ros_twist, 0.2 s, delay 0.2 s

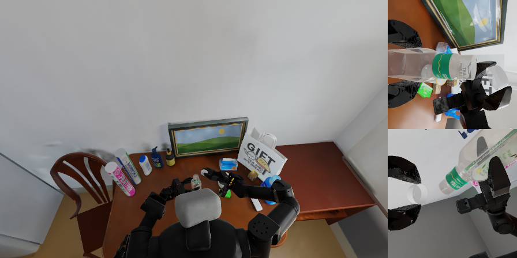R 411 -69 323, 12 87 48, -87 -14 47, 41. L 405 -22 176, 40 -85 -34, -90 -43 -1, 52. Camera -98 2 1296, 67 -3 -74, -7 -100 -3

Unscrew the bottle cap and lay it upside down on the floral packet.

right_twist: {linear: {x: -0.007, y: -0.153, z: -0.128}, angular: {x: 0.27, y: 1.68, z: -0.66}}
right_gripper: {position: 0.000}
left_twist: {linear: {x: 0.001, y: -0.034, z: -0.132}, angular: {x: 0.00, y: 0.00, z: 0.00}}
left_gripper: {position: 0.011}
